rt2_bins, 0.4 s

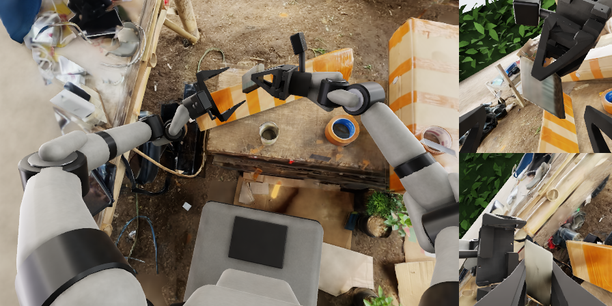R 504 79 347, 16 97 -19, 67 -25 -70, 18. L 476 135 336, 60 -80 6, -70 -56 -45, 89. Camera 162 28 919, 23 14 -96, 19 -98 -10

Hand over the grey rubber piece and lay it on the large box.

0 124 88 118 115 125 122 255 121 170 131 127 149 149 0
